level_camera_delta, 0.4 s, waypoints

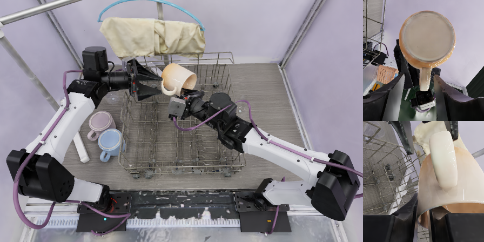R -17 544 427, -78 4 63, 34 -81 48, 12. L -85 502 422, 94 22 25, 14 -94 31, 47. Camera 856, -1 87 50, 100 1 0

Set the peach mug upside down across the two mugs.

R500500500500500500488 L527491493503510499499
